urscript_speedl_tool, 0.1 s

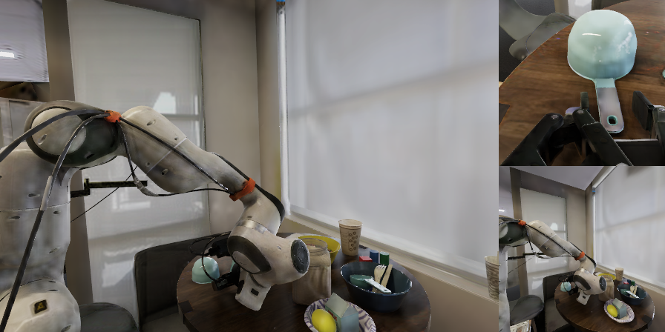R -96 397 720, -58 50 64, 74 0 67, 48. Camera 418, 0 6 100, 100 3 0

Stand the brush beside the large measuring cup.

speedl(in_tool([0.035, 0.052, -0.102, 0.00, -0.09, -0.01]), a=5)
rq_move(118)
